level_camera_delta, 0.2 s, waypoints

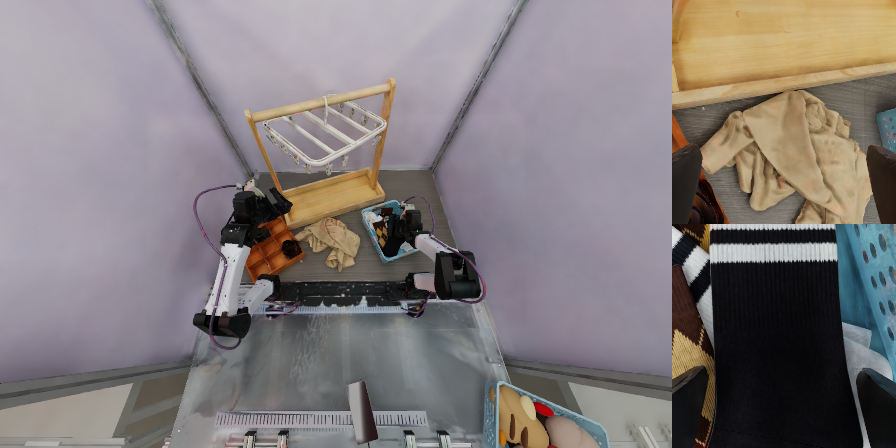R 278 900 486, -9 71 70, 99 11 1, 82. L -243 652 459, 17 49 86, 88 -47 9, 88. Camera 950, -3 86 50, 100 3 0

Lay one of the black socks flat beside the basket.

R496488510506498504501 L500500500
